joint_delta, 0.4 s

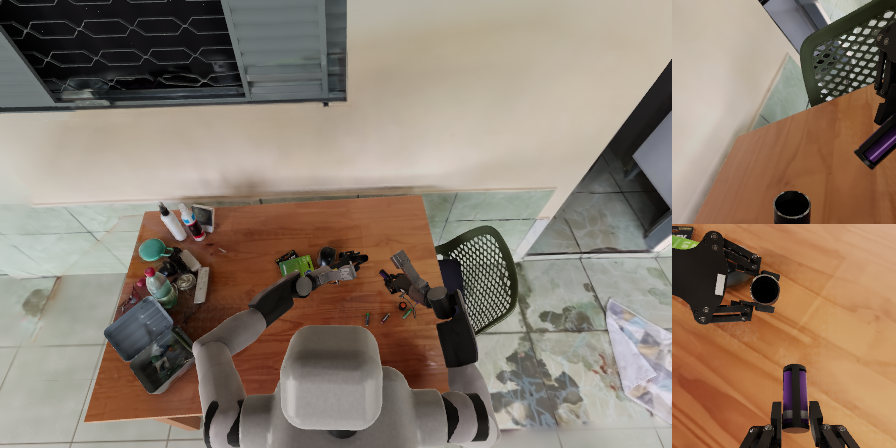R joints -1 26 -2 -112 1 54 39, 469 -175 98, 61 42 -67, 57 -82 0, 21. L joints -46 25 76 -69 -14 -5 -7, 561 -70 84, 57 -76 -33, -75 -31 -59, 27. Camera -98 1 1250, 57 0 -82, -2 -100 -2

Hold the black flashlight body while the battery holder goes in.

R517487481496493519490479 L456500554493627530532473
